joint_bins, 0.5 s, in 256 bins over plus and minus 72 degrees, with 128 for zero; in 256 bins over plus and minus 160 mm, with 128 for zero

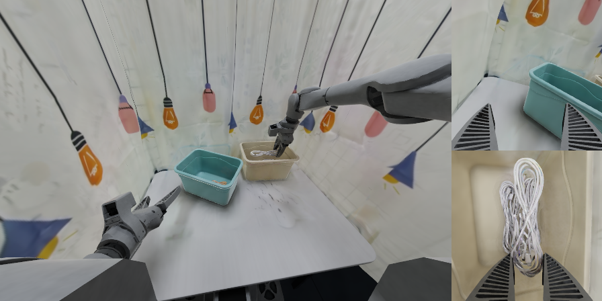R joints 37 -32 -133 -58 36 -13 56, 562 -301 137, 26 0 -97, 97 3 26, 51. L joints 141 -17 -9 -167 -16 31 -10, 213 265 172, 93 2 -37, 14 -94 30, 119. Base. Camera -120 26 591, 84 -1 -54, 0 -100 1

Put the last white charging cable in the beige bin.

110 136 135 149 124 135 127 141 128 128 128 128 128 128 128 253 128 128 128
